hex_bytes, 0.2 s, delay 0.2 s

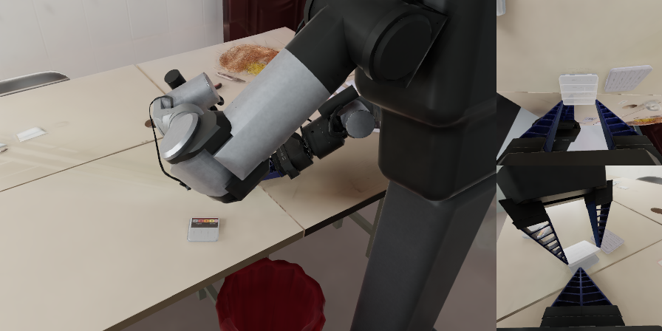R 20 707 841, -85 50 -15, -17 1 99, 0. L -12 684 840, 36 89 28, -62 0 78, 67. Camera 727, 0 62 78, 100 -1 0

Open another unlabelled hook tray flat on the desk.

8237E5826800802800FFF8037FC802807804802794
